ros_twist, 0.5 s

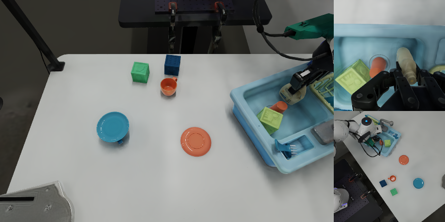R 513 255 109, 1 -1 -100, -37 93 -1, 27. Camera 813 -144 558, -46 1 -89, 3 100 0

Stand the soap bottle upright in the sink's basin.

twist: {linear: {x: 0.001, y: 0.001, z: -0.026}, angular: {x: 0.00, y: 0.00, z: 0.00}}
gripper: {position: 0.000}
